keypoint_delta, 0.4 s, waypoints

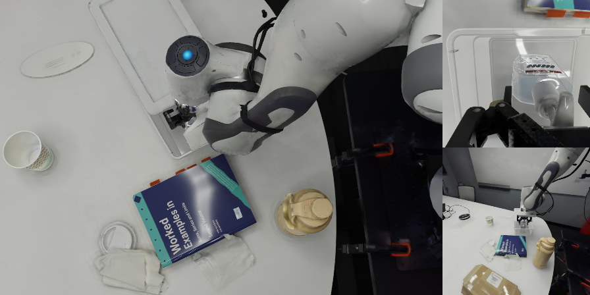R -53 1010 294, 0 100 0, -88 0 -48, 75. Camera 1130, 0 98 21, 100 0 0

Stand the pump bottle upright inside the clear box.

R501480500501500499501500499
